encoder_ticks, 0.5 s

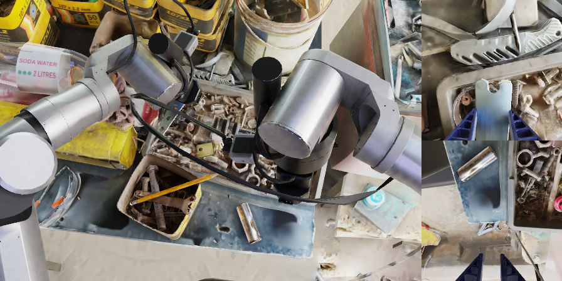R joints -122 -53 81 -91 -120 101 -104, 335 -111 206, -10 -6 -99, 98 -16 -9, 19. L joints 73 172 74 -67 109 47 68, 572 126 49, 39 -17 -91, -34 -94 3, 32. Camera 130 13 949, 34 4 -94, 12 -99 0
664,1444,2971,1015,683,3193,866,19,2883,4003,2893,1288,3293,2583,2825,32

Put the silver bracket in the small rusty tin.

664,1444,2971,1015,683,3193,866,20,2781,3872,2875,1080,3247,2586,2734,26
